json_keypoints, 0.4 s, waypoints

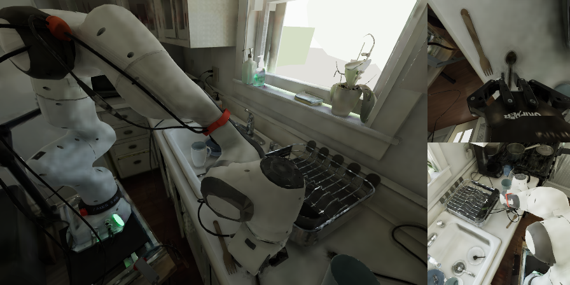R 216 -526 27, 0 1 -100, 73 -69 -1, 26. Camera -3 -599 553, 58 60 -54, 72 -70 0
{"arm": {"points": [216.0, -527.1, 146.6, 198.9, -510.7, 26.7, 232.4, -542.3, 26.5]}}

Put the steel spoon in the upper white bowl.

{"arm": {"points": [219.2, -529.9, 133.3, 202.2, -513.9, 13.3, 236.4, -545.6, 13.3]}}
